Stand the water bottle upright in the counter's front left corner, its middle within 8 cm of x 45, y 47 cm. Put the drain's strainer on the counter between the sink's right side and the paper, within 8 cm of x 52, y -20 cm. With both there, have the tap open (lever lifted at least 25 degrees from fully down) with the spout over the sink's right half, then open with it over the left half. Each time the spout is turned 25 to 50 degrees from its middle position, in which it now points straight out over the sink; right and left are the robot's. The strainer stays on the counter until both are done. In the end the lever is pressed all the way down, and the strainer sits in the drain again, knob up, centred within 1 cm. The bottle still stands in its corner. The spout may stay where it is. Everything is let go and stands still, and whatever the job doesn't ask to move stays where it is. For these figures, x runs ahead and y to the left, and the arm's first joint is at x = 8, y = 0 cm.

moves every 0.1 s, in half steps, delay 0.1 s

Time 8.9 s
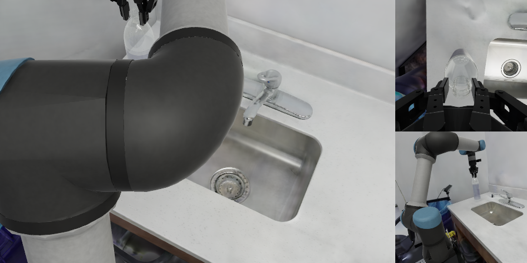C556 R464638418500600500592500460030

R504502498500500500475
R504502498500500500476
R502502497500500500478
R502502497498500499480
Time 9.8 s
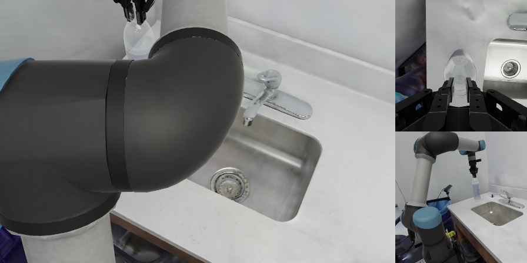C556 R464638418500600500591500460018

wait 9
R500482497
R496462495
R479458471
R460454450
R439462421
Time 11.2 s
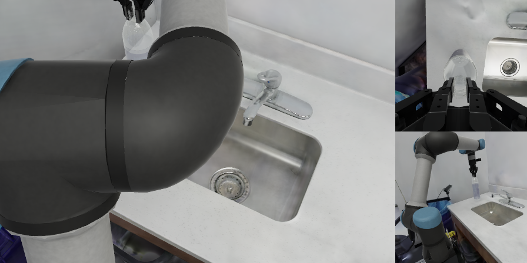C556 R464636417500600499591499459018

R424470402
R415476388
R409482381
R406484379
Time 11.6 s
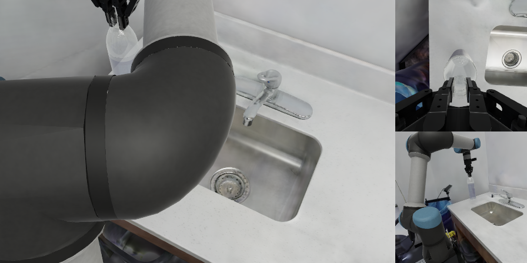C556 R455633407500600498591499459018

R407484377
R406486379
R408486380
R420490394
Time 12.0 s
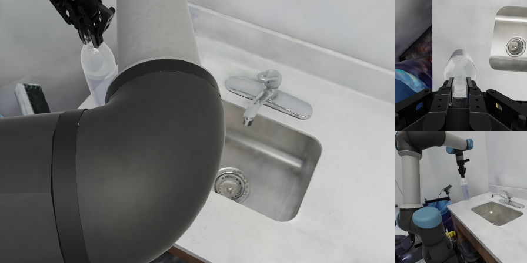C556 R444633392500600498591499459018

R432496408
R451506433
R467516455
R481524473
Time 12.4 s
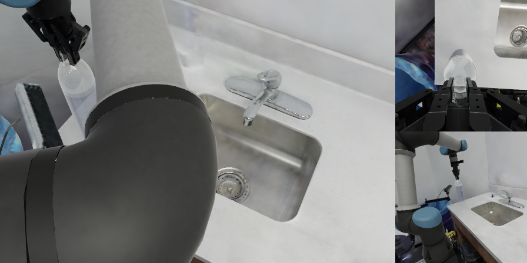C556 R435634381501600498591499459018

R489530484
R494522491
R496512495
R500502497502500501539
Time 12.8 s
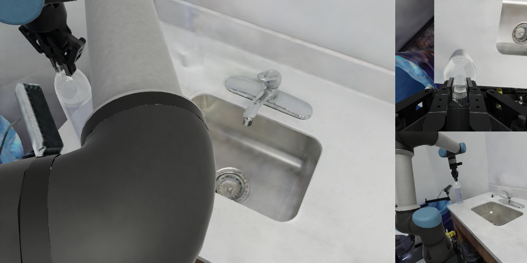C556 R434638379501600498591499459018

R498496499502500501539
R498496499502500501539
R498496499502500501539
R501498498502500501528
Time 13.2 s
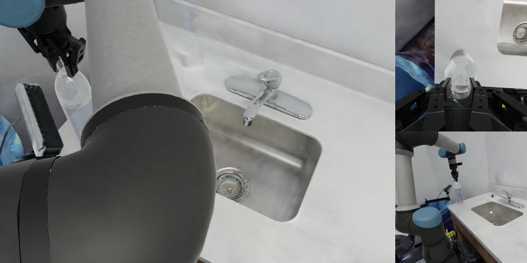C556 R433638379500600499591499459036

R501498498500500500514
R501496498
R501496498
hold
hold
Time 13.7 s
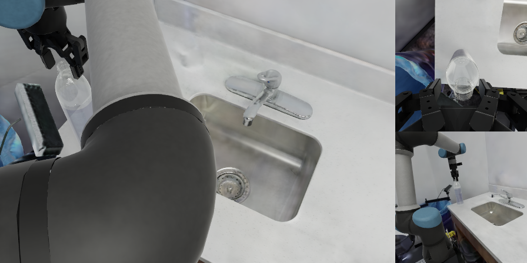C556 R433638378500600499591500459057

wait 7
R504480508
R507458518
R534430528
R560410540
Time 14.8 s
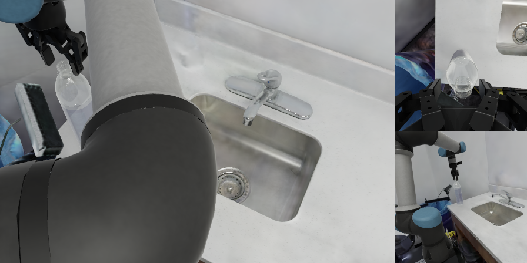C556 R434635379500600499591500459057

R606428535500500500489
R645454530500500500489
R670498521500500500482
R682532515500500500482
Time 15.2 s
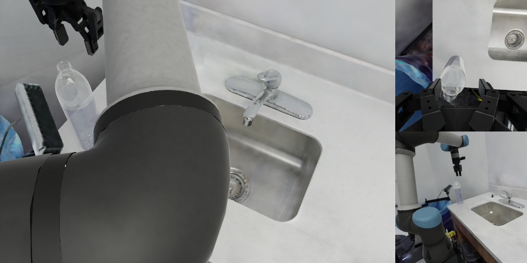C556 R445626384500600499591500459052

R680572511500500500487
R672602508500500500487
R665622504500498500488
R660636504500498500489
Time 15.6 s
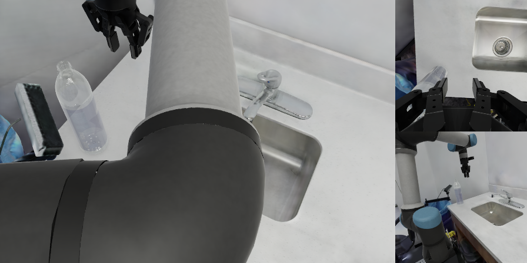C556 R466633386500600500591500459036

R656642503500498500489
R653646503500500500490
R652648502500500500489
R650650504500500500489
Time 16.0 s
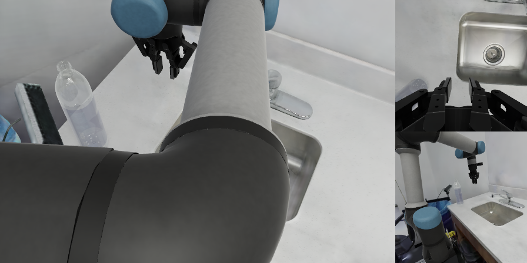C556 R485649386500600500591500460025

R646646503500500500489
R643640503500500500489
R636614500499500502495
R631592496499500502495
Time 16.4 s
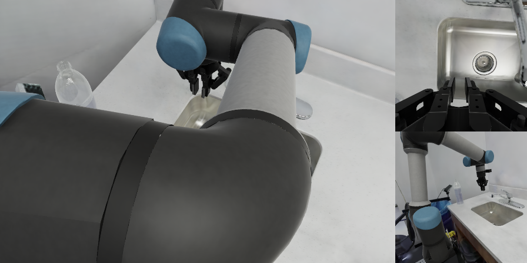C556 R503665387500600501591500459014

R621564476
R611542459
R607526445
R606516437
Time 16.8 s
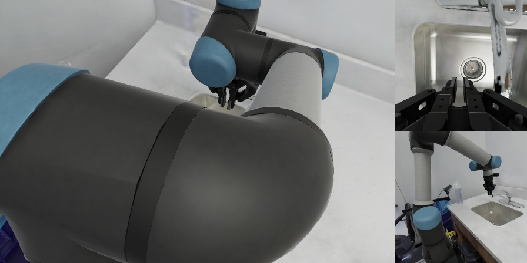C556 R518673385500600500591500459011

R606510440
R609506442
R612504452
R615504457
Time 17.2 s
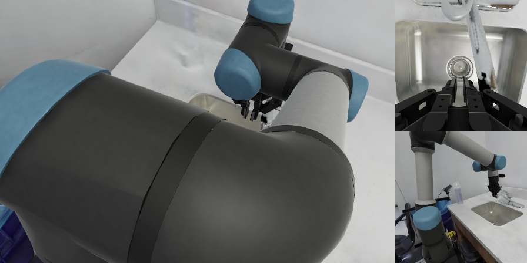C556 R531675379500600500591500459011

R605504467
R595504477
R568504484
R544504491
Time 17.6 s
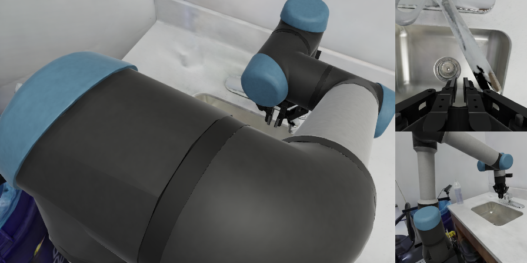C556 R544674375500600500591500459011

R524504495
R512506497
R504506498
R501506498
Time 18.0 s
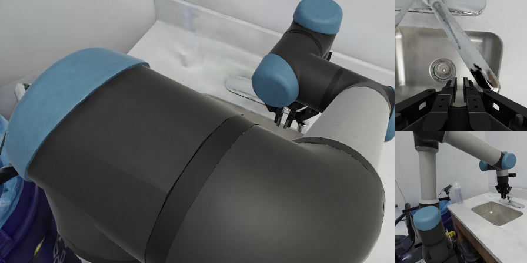C556 R548674374500600500591500459011

R501506498
R500504500
hold
hold
